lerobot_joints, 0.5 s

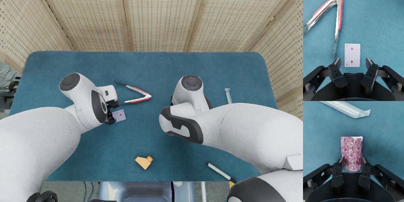R joints 4 26 9 -128 -8 154 42, 524 -120 22, -1 0 -100, -92 -39 0, 44. L joints -30 16 25 -138 -38 150 48, 489 192 66, 2 -20 -98, -92 -39 6, 66. Camera 248 2 856, 37 1 -93, 6 -100 2
{"right_j1.pos": 4.1, "right_j2.pos": 26.4, "right_j3.pos": 9.0, "right_j4.pos": -128.2, "right_j5.pos": -8.1, "right_j6.pos": 153.8, "right_j7.pos": 41.7, "right_grip.pos": 52, "left_j1.pos": -30.4, "left_j2.pos": 15.9, "left_j3.pos": 24.5, "left_j4.pos": -138.4, "left_j5.pos": -37.7, "left_j6.pos": 150.3, "left_j7.pos": 48.4, "left_grip.pos": 78}

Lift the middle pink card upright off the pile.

{"right_j1.pos": -15.5, "right_j2.pos": 22.3, "right_j3.pos": 28.0, "right_j4.pos": -129.0, "right_j5.pos": 22.2, "right_j6.pos": 146.4, "right_j7.pos": 17.3, "right_grip.pos": 52, "left_j1.pos": -18.3, "left_j2.pos": 12.3, "left_j3.pos": 19.1, "left_j4.pos": -138.8, "left_j5.pos": -62.3, "left_j6.pos": 137.2, "left_j7.pos": 78.8, "left_grip.pos": 78}
